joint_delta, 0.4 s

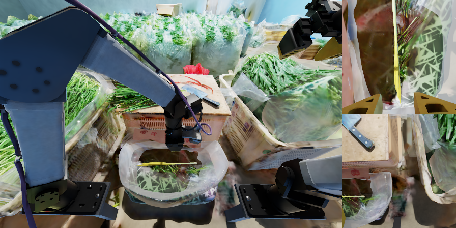R joints -14 76 98 -84 -7 -12, 270 -346 695, 47 1 -88, -1 -100 -2, 93. L joints -57 116 70 -39 3 33, 192 -14 364, 1 -9 -100, -100 0 -1, 22. Camera -78 6 801, 72 0 -69, 1 -100 1

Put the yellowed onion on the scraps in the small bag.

L508467484475501508501
